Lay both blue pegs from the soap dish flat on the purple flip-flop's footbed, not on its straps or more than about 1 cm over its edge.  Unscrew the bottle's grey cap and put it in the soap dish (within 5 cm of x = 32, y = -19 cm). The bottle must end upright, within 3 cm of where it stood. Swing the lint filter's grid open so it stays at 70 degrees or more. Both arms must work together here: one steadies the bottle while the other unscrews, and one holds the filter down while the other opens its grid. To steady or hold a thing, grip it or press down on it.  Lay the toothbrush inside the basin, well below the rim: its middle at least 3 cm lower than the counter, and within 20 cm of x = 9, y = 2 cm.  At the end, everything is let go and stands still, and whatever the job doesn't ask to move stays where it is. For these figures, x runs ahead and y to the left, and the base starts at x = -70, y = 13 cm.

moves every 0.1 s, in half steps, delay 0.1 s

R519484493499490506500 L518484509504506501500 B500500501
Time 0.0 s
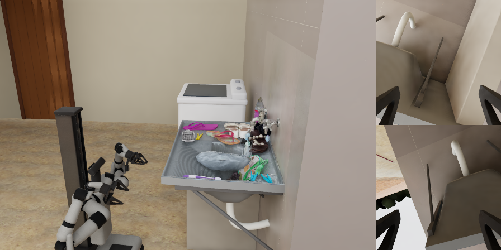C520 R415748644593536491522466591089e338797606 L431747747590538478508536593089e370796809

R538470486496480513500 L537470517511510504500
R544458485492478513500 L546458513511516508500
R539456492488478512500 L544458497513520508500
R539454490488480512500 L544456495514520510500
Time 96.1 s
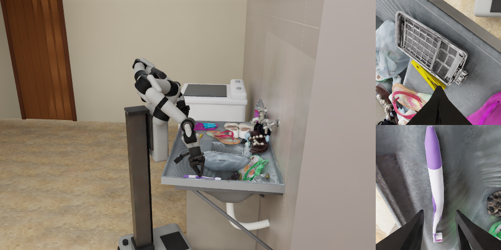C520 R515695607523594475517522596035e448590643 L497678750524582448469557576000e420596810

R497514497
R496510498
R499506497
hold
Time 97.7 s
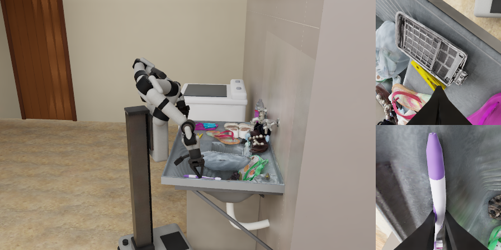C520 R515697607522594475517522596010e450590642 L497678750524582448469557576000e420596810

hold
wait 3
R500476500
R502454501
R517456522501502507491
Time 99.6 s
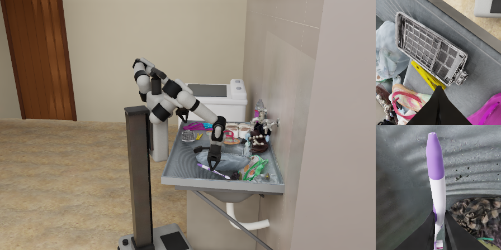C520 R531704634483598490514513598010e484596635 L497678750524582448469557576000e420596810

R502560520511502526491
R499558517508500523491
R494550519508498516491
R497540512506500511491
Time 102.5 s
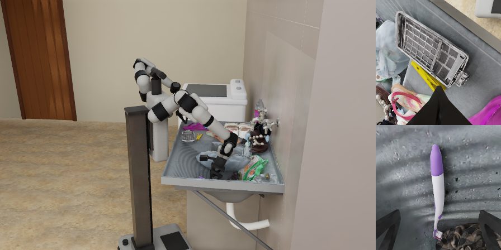C520 R531715638464593497514509599089e498608633 L497679750524582448468558575000e421596810

R498426510 L500504500
R488424513 L500504500500500500500
R485422515 L499506502
R493448506 L499504502
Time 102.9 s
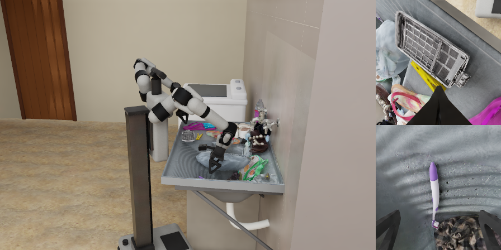C520 R528701641464593497514508599089e492601634 L497679749524582447468558575000e422596810

R492452514 L499504502
R482444529 L502504501
R478432537500498500500e469448524 L500504500
R489452515e483460521
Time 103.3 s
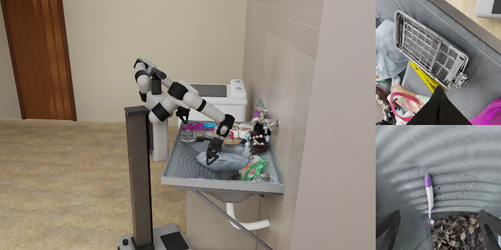C520 R527690647466594497513508599089e487594636 L498680749524582448468558575000e422596810

R478470521497498503500 L500502500
R466476546497498507500 L500504500
R470466561497496503500 L500504500
R488476530
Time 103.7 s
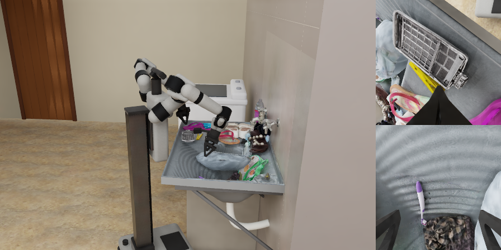C520 R522684655464593495511510599089e483588640 L498680749524582448468558575000e422596811

R484486534497498501500 L500502500
R482488553496498500500 L500504500
R475486572497494503500 L501504498
R484492539
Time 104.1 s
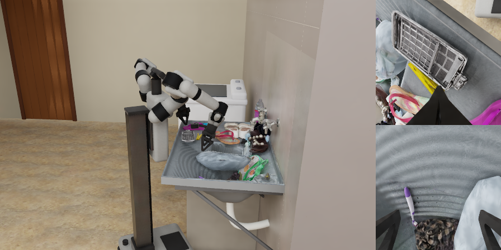C520 R518682666463593492508511599089e481585642 L498681749524582448468558575000e423596811

R485494537497498503500 L500502500
R481492551495498502500 L502502501500498500500
R471490570497494503500e498508488 L502504501
R483494541e496514483
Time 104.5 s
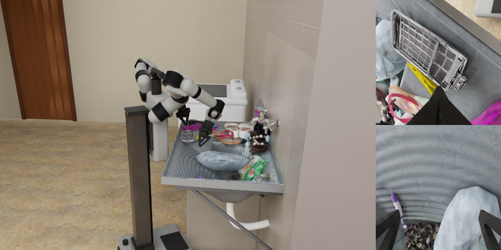C520 R514682675462592488506515599089e482586641 L498681749525582448467558575000e423596811

R487490547500496500500 L499502497
R481488561499496502500 L501502498
R475488576498494504500 L499504497
R491488553501492498500
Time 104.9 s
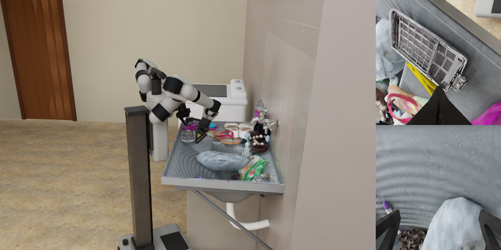C520 R510681685459590486505518598089e483592636 L498682749525582448467557575000e424596811

R491486553501492498500
R482488560498494499500 L501500498
R478486575499492502500 L501502498
R491486548501494498500
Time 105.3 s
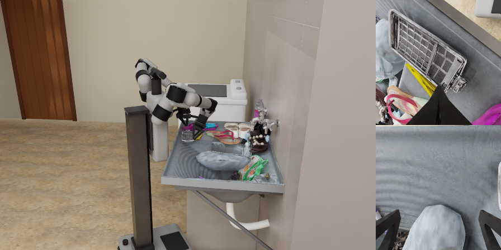C520 R507680697459590484501519598089e488600633 L498683749525582448467558575000e424596811

R487490547500494500500 L501502498
R480492559497496501500 L501502498
R477490573497492501500 L500504500
R485492546499492502500
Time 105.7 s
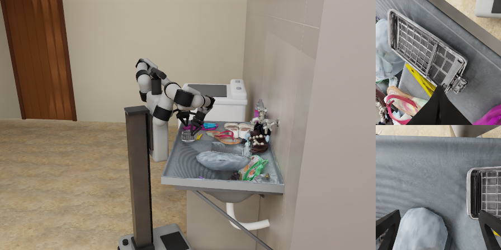C520 R504679708460590482499520598089e497605635 L498683749525582448467558575000e425596812

R485498546499494502500 L500502500
R486506555 L502502501
R484506560499494502500e563512547
R487504547e545498544 L500502500
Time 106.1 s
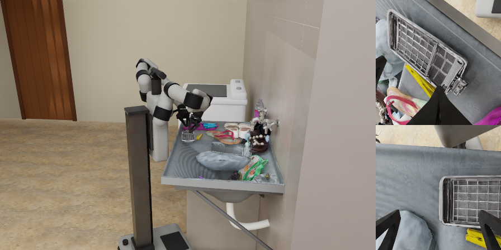C520 R500680718458588480495520598089e508609641 L498684749524582448467558575000e426596812

R498502540 L502502501
R498502536 L502502501
R497506529
R497506523e514482529 L500502500
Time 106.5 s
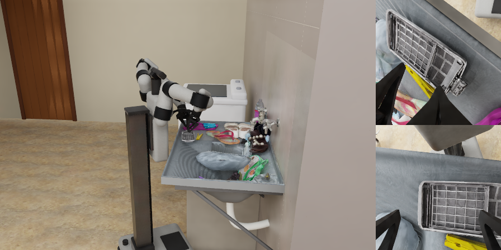C520 R500681724459589479495520598089e514610647 L498684749524582448467558575000e426596812

R499504517e506474528
R500496515
R499494517
R498500514
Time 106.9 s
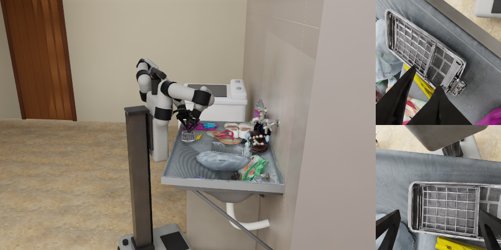C520 R499683728459589479494521598089e517608652 L498684749525582448467558575000e426596812

R499502513e500474526
R499500513e498466527
R501494507
R500492504
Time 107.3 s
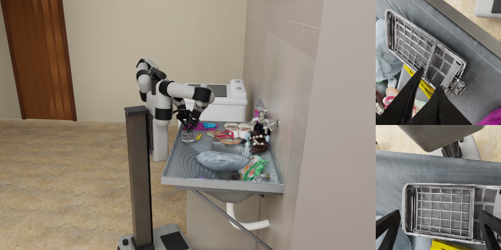C520 R499684730459589479495521598089e517605655 L498684749525582448467558575000e426596812

R500496500
R500496500
R499496502
hold
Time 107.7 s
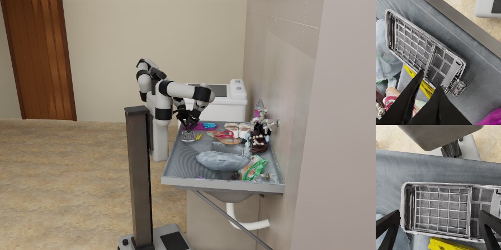C520 R499684730459589479495521598089e517605655 L498684749525582448467558575000e426596812

hold
hold
R502504501 L500512500
R502510501498502499500 L500524500
R501518503498504499500 L498530499
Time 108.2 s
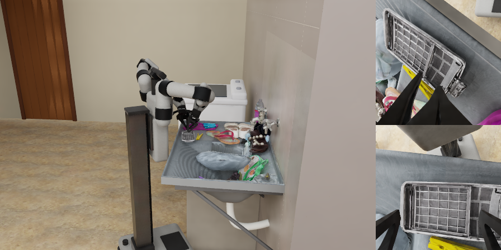C520 R500684730459589480495520598089e517605656 L498687749525582448467558575000e428597813

R501524503e502490516 L500530500
R504524500e501486518 L500522500
R504516500 L500514500
R500510504 L502508501
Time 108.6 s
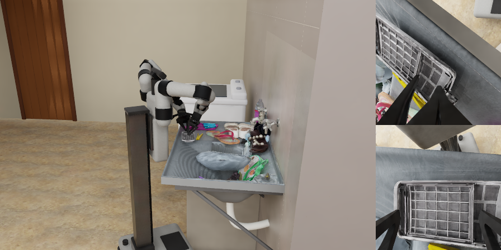C520 R500689730458588480497521598089e518604658 L498691748525582448467558575000e432598814

R499512502 L501508503
R501516498 L499508502e499510508
R501516498 L499510502e499512508
R499510493e496490505 L497510503
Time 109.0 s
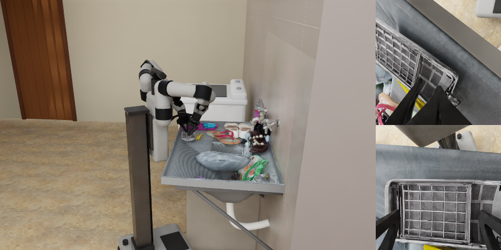C520 R500690731459589480497521598089e518604659 L499693748525580446468559574000e433600815

R498506488e491486501 L498506506
R503500486 L498506506
R503496488 L498506506
R502498486 L500506506
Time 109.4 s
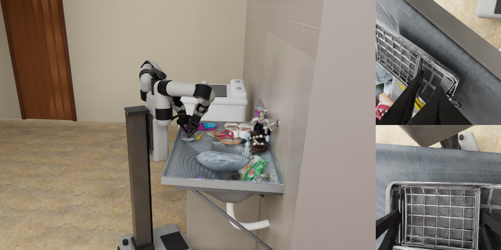C520 R500692729458589479497521598089e518603659 L499693747525580446468559574000e433600816

R502500490 L498506506
R501500492 L499504508
R501500492 L499504508
R501502492 L497504507
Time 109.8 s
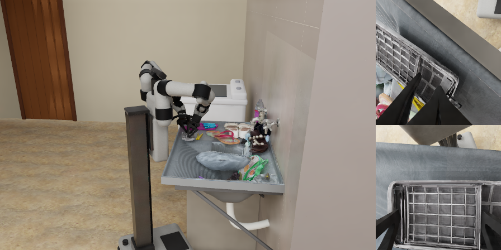C520 R500691728458589481498520598090e516602658 L499693747525580446468560574000e433600816

R501502492 L497504507
R501502492 L498506506
R500502494 L498506506
R502502494 L499504508
R500502494 L499504508
R501492492 L497504507
R503482488496502498500 L499506508
R503472488 L499504508
R503468486 L499506508
R502466484 L499506508
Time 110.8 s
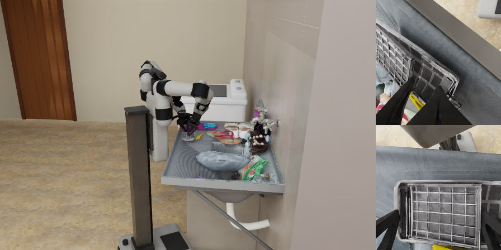C520 R500687728459589481498520598090e513600656 L499693747525580446468560574000e433600816

R501464481 L498506510
R502460473e458470481 L498506510
R503456467498500499500e448468474 L498506510
R500458457500500500500 L499506508
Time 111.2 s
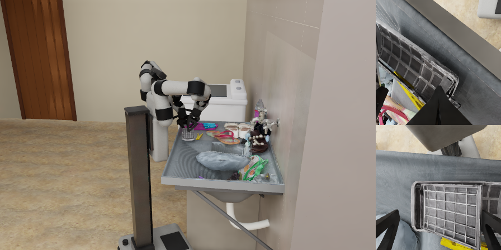C520 R500679723459589480497521598091e507597651 L499693747525580446468560574000e433600816

R502462458504502500500 L499506508
R500472457506502500500 L499506508
R500480463 L499506508
R500486468502500501500e456490482 L499506508
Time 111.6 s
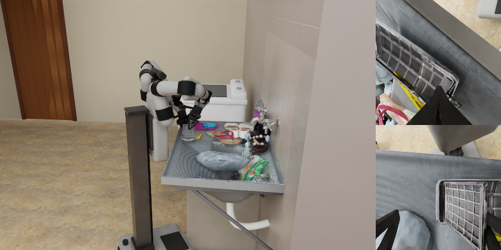C520 R501673715459590484499517598091e496595645 L499693747525580446468560574000e433600816

R497492481e469486496 L498506510
R503492486 L498506510
R503494486503500499500 L499506508
R502496486 L499506508
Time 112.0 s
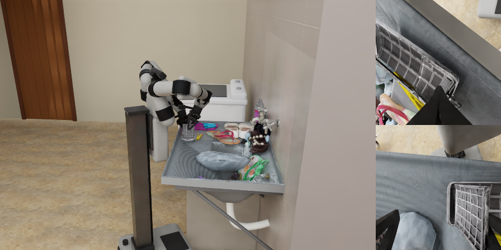C520 R500672712458590484497516599091e491594643 L499693747525580446468560574000e433600816

R501496483 L499506508
R500496485 L499506508
R502498486503500499500e478492500 L499506508
R500498485e478490502 L499506508
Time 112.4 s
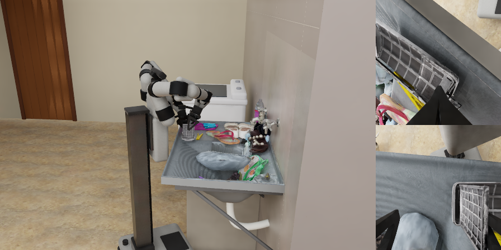C520 R500672708457589485498515599091e487594641 L499693747525580446468560574000e433600816

R505494493 L499506508
R502494501 L498506510
L498506510
L499506508
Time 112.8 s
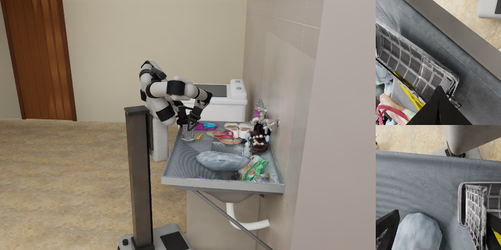C520 R500672707458590486498515599091e485593641 L499693747525580446468560574000e433600815

L499506508
L499506508
L499506508
L499506508
L499506508
R498488514 L498488510
R499476528 L499472508
R502450522 L502446522
R500432511 L501428529
R504426506 L505418541
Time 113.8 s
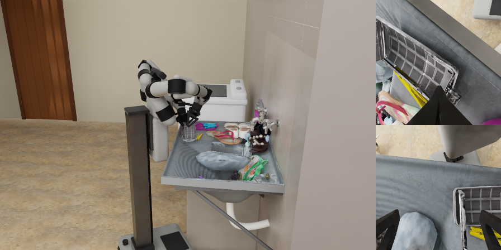C520 R499663711457589485496515599091e485592642 L498685751524582447467558575000e426598813

R505430504 L503420546
R504462500 L505448530
R503488499 L505478509
L500494496
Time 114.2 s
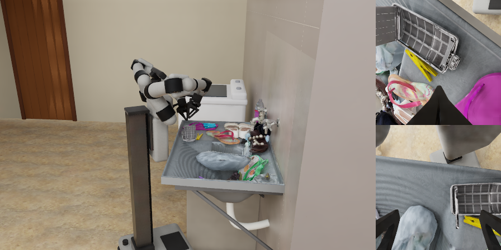C520 R500654712459590486497514599091e482591642 L499676758526582449467557575000e417597810

L498494495
L498494495
L498494495
L497496497
L499496497
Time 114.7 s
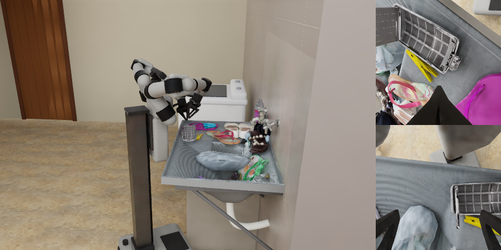C520 R500654712459590486497515599091e482591641 L498676757525582448467558575000e417597810

hold
hold
hold
hold
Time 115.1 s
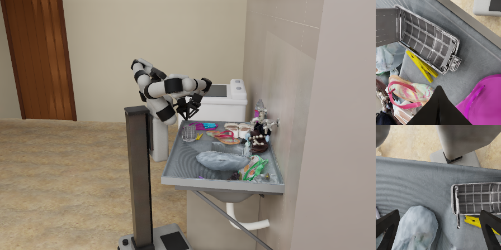C520 R500654712459590486498515599091e482591641 L498676757525582448467558575000e417597810

hold
hold
hold
hold
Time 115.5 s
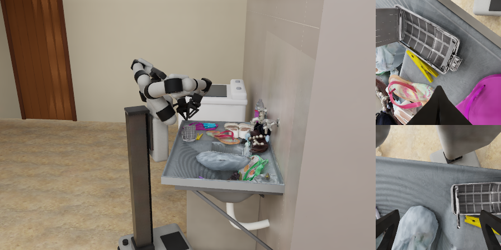C520 R500654712459590486498515599091e482591641 L498676757525582448467558575000e417597810

hold
hold
hold
hold
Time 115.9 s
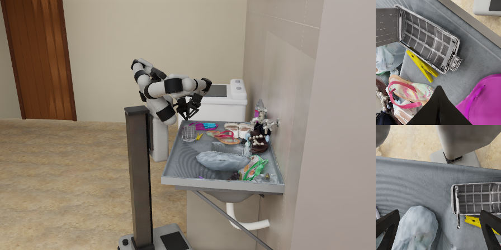C520 R500654712459590486498515599091e482591641 L498676757525582448467558575000e417597810

done
